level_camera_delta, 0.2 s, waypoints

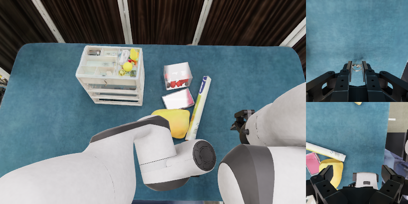R 218 542 80, 0 100 0, 0 0 -100, 85. L 23 797 54, -29 96 1, -4 0 -100, 18. Camera 858, 0 94 35, 100 0 0

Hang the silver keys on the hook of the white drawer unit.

L470452512501530503482
